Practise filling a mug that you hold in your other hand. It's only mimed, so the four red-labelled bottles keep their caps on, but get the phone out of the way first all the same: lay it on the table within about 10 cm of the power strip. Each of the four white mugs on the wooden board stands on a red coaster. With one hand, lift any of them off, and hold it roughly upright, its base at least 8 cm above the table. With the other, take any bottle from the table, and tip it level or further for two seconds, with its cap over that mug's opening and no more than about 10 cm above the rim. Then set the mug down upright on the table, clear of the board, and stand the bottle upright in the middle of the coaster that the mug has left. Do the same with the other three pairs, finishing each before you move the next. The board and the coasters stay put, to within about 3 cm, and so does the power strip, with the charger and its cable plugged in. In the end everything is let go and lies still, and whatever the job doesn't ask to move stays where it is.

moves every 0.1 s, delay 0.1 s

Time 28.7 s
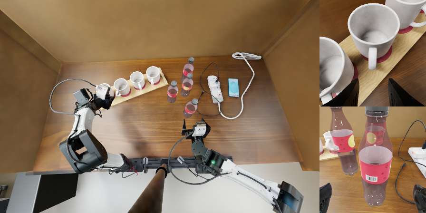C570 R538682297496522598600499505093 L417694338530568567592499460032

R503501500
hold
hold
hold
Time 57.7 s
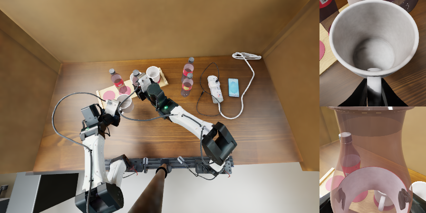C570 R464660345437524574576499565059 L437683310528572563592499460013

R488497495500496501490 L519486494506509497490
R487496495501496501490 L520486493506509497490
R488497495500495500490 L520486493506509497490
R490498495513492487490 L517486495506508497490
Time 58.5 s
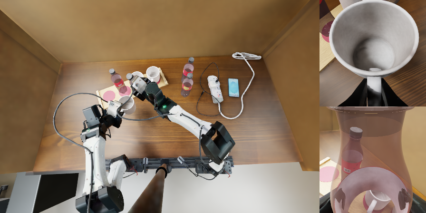C570 R461660344435524572556451567059 L440683308531572562590499456013

R495498497552483447490 L513488498506506496490
R495498497552482446490 L511489499505505497490
R496499497553482445490 L508494499503504497490
R496498497552482447490 L505497499502502498490
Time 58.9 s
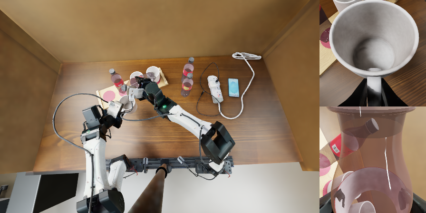C570 R461659344435524572513410541059 L442680308535569564588500453013

R496498497550483448490 L502499499
R496498497536488463490
R496498498522492478490
R497498498511496490490
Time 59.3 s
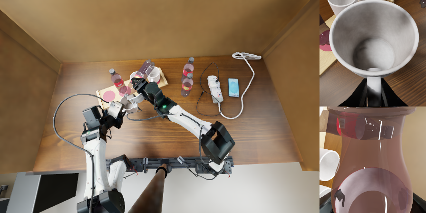C570 R461659344434524572469405503059 L443680308536568564587499451013

R496498498506497495490
R497498498503498498490
R497498498
R497498498
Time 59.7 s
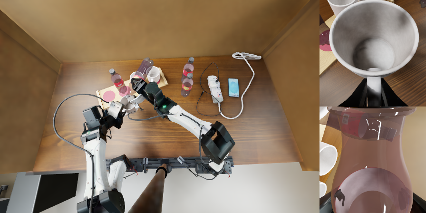C570 R461659344434524572465406498059 L443680308536568564587499451013

R497498498
R497498498
R498499499
hold
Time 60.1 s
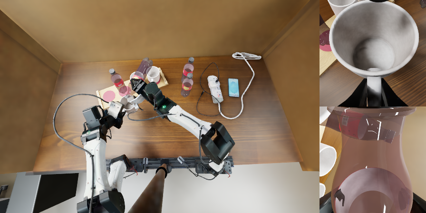C570 R460659343433523571465406498059 L443680308536568564587499451013

hold
hold
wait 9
R500500500487504513490
R500500500474508527490
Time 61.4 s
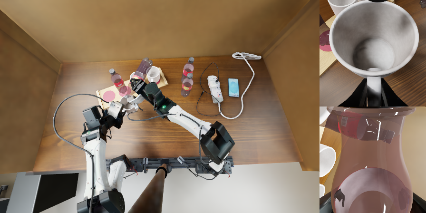C570 R460659344433523571468405500059 L443680308536568564587499451013

R500500500462512540490
R500500500455514547490
R501500500451515551490 L495502499499499500490
R501500500448516553490 L491504498499497500490
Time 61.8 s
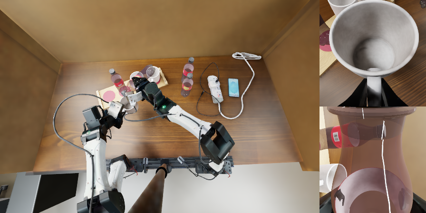C570 R460659344434523571510408539059 L443680308536568564587499451013

R500500500447516554490 L481513495499493500490
R500500500447516555490 L473522492498489500490
R500501500452515549490 L467524488498487500490
R500502499458513543490 L465521486499487501490
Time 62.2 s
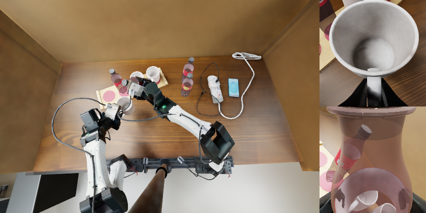C570 R460659344434523571561462569059 L434687305527569567593498465013

R500501499463511538490 L464518486500488501490
R500504498474508526490 L467521487500489501490
R499506498485505515490 L471525488500491500490
R498508497492502507490 L478526489500493499490
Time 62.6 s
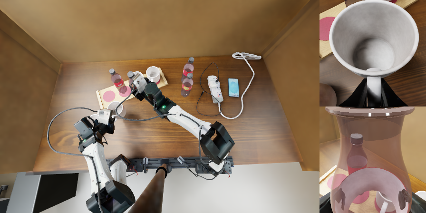C570 R459659343433522571572495569059 L422693301515569570598501479013

R497521493496500502490 L486530491500496497490
R496532490497499500490 L492532494500498497490
R495548485497497497490 L498528496500500496490
R494558482496495495490 L503521497499502496490
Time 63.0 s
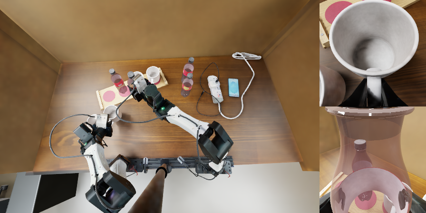C570 R457661341431518570571500570059 L417703299509570571599502485013

R496552484496495495490 L504512499500502496490
R499546487496496495490 L504505500501502497490
R501538490497497496490 L504503500501502497490
R502536491498498496490 L504502499501502497490
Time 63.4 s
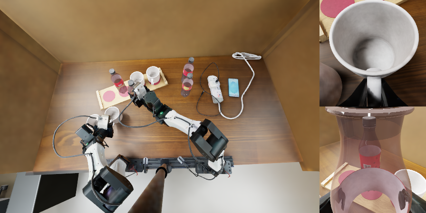C570 R455672338429520567568500573059 L417705299510570571599501485013

R502533492498498496490 L504502500501502497490
R503532492497499496490 L504502500500501497490
R503528493498499496490 L503502500500501497490
R504526494498499496490 L502501500
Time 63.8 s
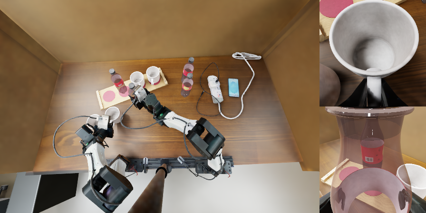C570 R454677337428520566568500574059 L417705299512570571599500484013

R504526494498499496490
R504526494498500496490
R505525495498500496490
R505526495497500496490
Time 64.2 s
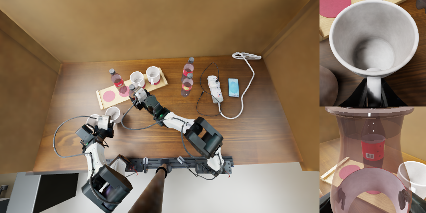C570 R454680337427519566567500574059 L418705299513569571599499483013

R505524495498500496490
R506521495498500496490
R506518495498500496490
R505516495498500496490
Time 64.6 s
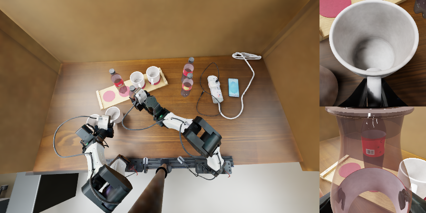C570 R454682337427520566567500574059 L418706299513569571599499484013

R505515495498500496490
R505515495498500496490
R504512496498500497490
R503507498
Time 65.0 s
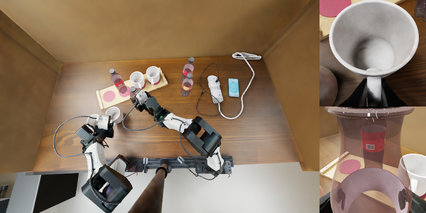C570 R455685336428522566567500574059 L418706299513569571599498484013

R502503499
hold
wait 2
L501505498499500499490
L503511497
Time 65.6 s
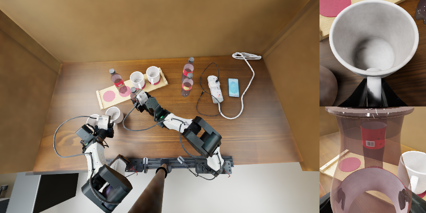C570 R455686336428523565567500574059 L418706299513570571599498484013

R501502500 L503510497499500499532
R501504500 L503507497499500499532
R501504500500500499536 L503506497498500499521
R501504500500500499536 L501508495497499500500
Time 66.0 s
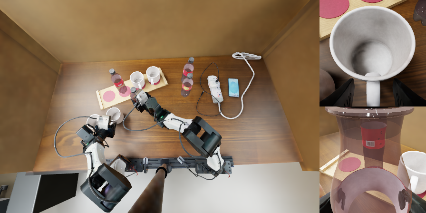C570 R455686336428523565567500574066 L419706299515568572598497482044

R500503500500500499527 L500509495496499500500
R499497502 L499509494496498501500
R499496502 L499509495496498501500
R498496502 L499509495496498501500
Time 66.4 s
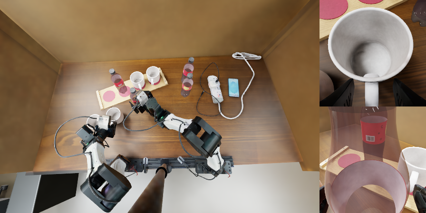C570 R456688335428525565567500574093 L419706299515568572598497482044

R503493498 L499504493496498500500
R508491494 L499498492
R521487487 L498487491499499501500
R530475481502502503500 L495475492502500503500
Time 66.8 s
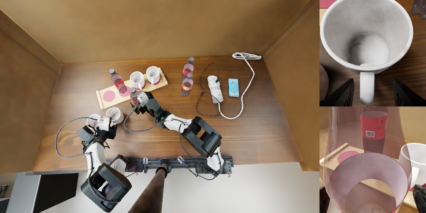C570 R458692333429529564567499574093 L420708295517572568598492484044

R524465487504502505500 L493474498504501505500
R527464491504503505500 L494465503508501505540
R534473493503504503500 L501460504509501503540
R542478492502505502500 L504452505511501502527
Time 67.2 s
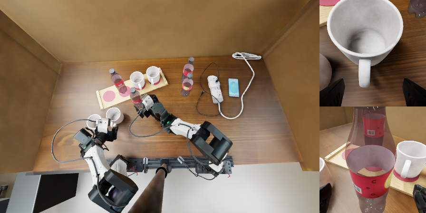C570 R466686326429527565567499574093 L421702292515571568599494485083

R546478499502508503500 L508453512513500502510
R547479504502509503500 L512458518514500500505
R548483507502510502500 L517462520513499498500
R549486511502511502500 L520468522512499496500
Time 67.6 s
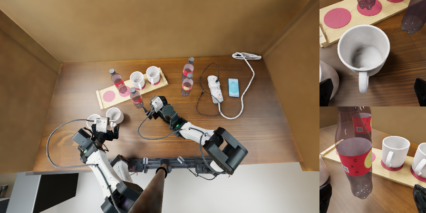C570 R481684325434528570573499569093 L423691296512563577599500484093

R548489512502511502500 L521474522511498495500
R548491513502511502500 L521482520509496493500
R533490510502508502500 L515494511503495493500
R533489508503508503500 L514498511502494493500
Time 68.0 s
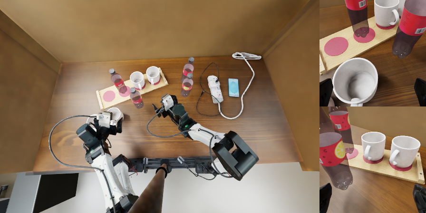C570 R495684329442528576579499561093 L430683303514552584598501482093

R537490508503508503500 L516497516505495495500
R546492509503510502500 L521496519506495495500
R532490507503507502500 L513499511503494495500
R531489504503506503500 L512501508503494495500
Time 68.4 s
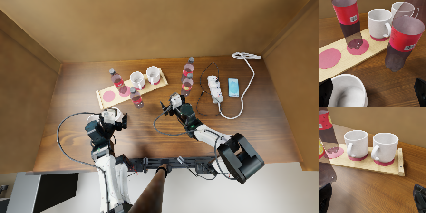C570 R506685331449528582585499553093 L437681309516545588598500482093

R536490502504507503500 L516500508506495496500
R545490502504508503500 L523500510507496497500
R531490501503505502500 L514502506504495497500
R530490500503505502500 L511501502505493497500
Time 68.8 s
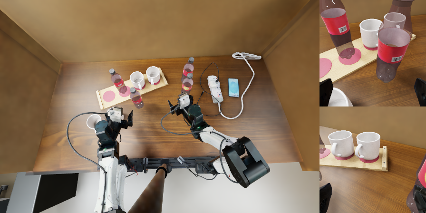C570 R518685332456526586589500545093 L445680312518537591598501481093

R534491499503506502500 L514498500508494497500
R542492499503508501500 L520496499510495497500
R530490500503505501500 L511498499506494497500
R525490502503504501500 L503500502504493497500
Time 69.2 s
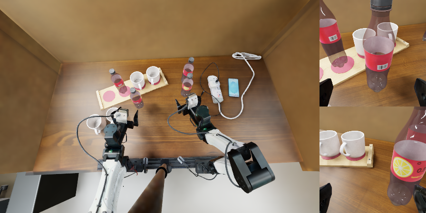C570 R530684332463525590592500538093 L452679312518527594598501480093

R523493503502504501500 L500500505503494498500
R524495503502504501500 L502501506502495498500
R521494502502504501500 L503504505501496498500
R517493502502503501500 L503503503501497498500
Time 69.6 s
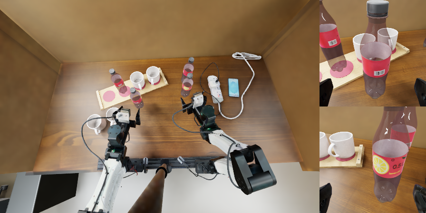C570 R537685333468526591594500533093 L453678314516522596599501484093

R514492501503502501500 L502503502501497499500
R510493503503501501500 L501503503
R507493505 L500503503
R504495507502501501500 L500504503
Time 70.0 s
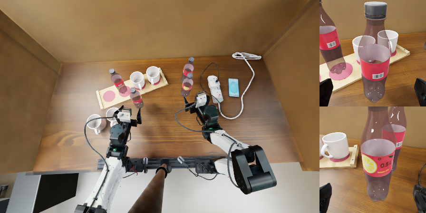C570 R540684334470524592595500531093 L454679315514521597599501485093

R504497509 L501502503
R504496510 L501502503
R504492510 L501501502
R502488509503501501500
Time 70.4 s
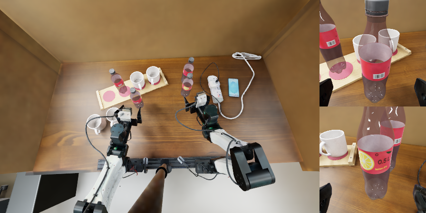C570 R541687335471527592595500531093 L454680316514522597599501485093

R501486508504501501500 L501498501
R501486508504501501500 L501498500
R501487507504501501500 L501498500
R502487507504501501500 L500498500
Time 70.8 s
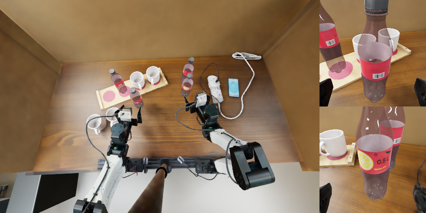C570 R541686335471526592595500531093 L454680316514522596599501485093

R502490506503501501500
R502494504
R502496502
R501499501
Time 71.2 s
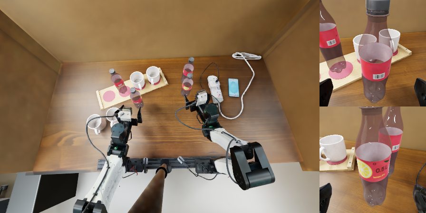C570 R541684337471523593595500530093 L454680316513522597599500486093

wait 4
L501501504
L502503507
L504508515
L505510522
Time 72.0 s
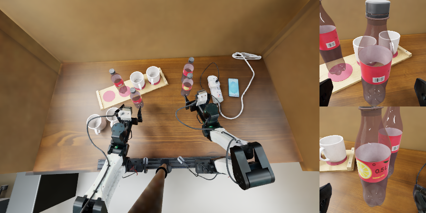C570 R541684337471523593595500530093 L455680318514520597599500486093

L505512528
L505507530499501500500
L504498528
L504495525
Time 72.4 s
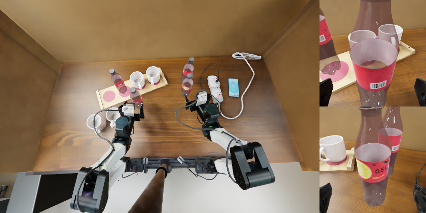C570 R541684337471523593595500530093 L456686326514524596599500486093

L503495522
L503494520
L502493518
L502493516
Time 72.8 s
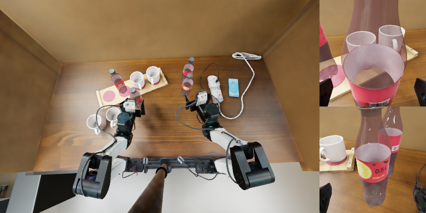C570 R541684337471523593595500530093 L457688331514525596599500486093

L502492513
L502493512
L502492513
L502493515
